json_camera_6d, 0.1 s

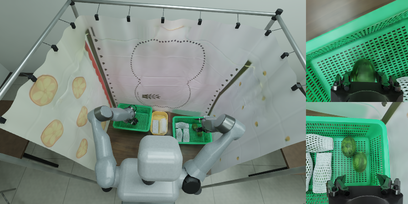R 437 263 1387, 12 36 92, 99 -5 -11, 79. L -186 196 1551, 6 39 92, -87 -43 24, 56. Camera 1468, 2 -52 -85
{"right": {"position": [0.437, 0.263, 1.387], "rotation": [-0.009, -0.930, 0.366, 0.993, -0.052, -0.106], "gripper": 0.079}, "left": {"position": [-0.186, 0.196, 1.551], "rotation": [-0.490, 0.815, -0.310, -0.870, -0.432, 0.239], "gripper": 0.056}}

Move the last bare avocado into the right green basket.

{"right": {"position": [0.408, 0.256, 1.387], "rotation": [-0.027, -0.931, 0.363, 0.998, -0.049, -0.051], "gripper": 0.079}, "left": {"position": [-0.185, 0.178, 1.522], "rotation": [-0.488, 0.817, -0.306, -0.870, -0.430, 0.240], "gripper": 0.052}}
